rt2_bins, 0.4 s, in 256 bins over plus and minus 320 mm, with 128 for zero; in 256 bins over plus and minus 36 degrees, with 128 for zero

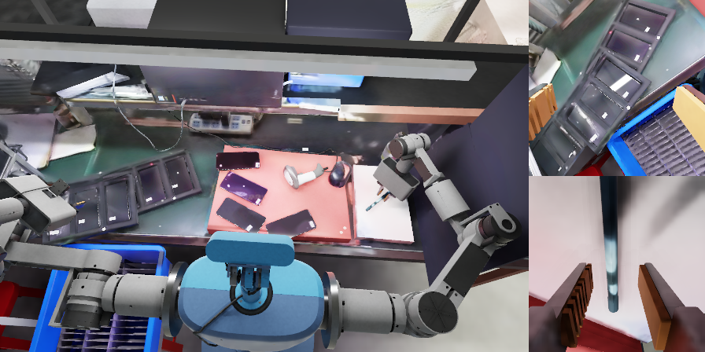R 435 -442 79, -14 8 -99, -76 -65 6, 27. L 218 485 418, 57 -3 -82, -52 -78 -34, 68. Camera -95 -32 1151, 48 3 -88, 6 -100 0

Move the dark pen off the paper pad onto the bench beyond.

0 128 128 127 128 128 128 161 128 128 128 128 128 128 0
